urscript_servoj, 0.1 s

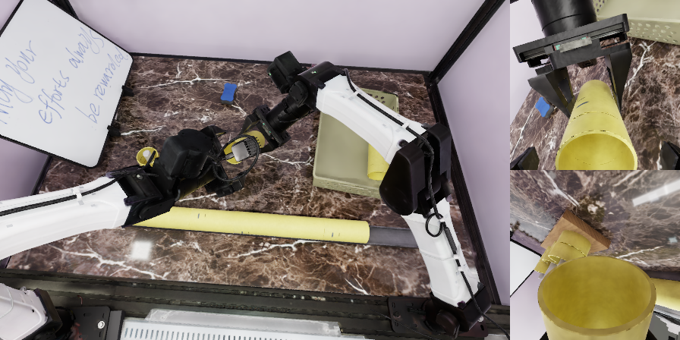R joints 38 144 133 -63 -44 83, 381 2 114, -23 70 -68, -72 -59 -36, 51. L joints -51 98 61 5 -10 30, 331 36 159, 65 -54 -54, -76 -42 -49, 91. Camera 0 5 724, 45 -3 -89, -2 -100 2
servoj([0.6680, 2.5127, 2.3295, -1.1080, -0.7761, 1.4411]) # right
rq_move(113) # right
servoj([-0.8969, 1.7118, 1.0574, 0.0821, -0.1736, 0.5278]) # left
rq_move(3) # left

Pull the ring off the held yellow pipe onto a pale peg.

servoj([0.6672, 2.5118, 2.3277, -1.1077, -0.7751, 1.4390]) # right
rq_move(226) # right
servoj([-0.8938, 1.7152, 1.0626, 0.0930, -0.1660, 0.5278]) # left
rq_move(1) # left
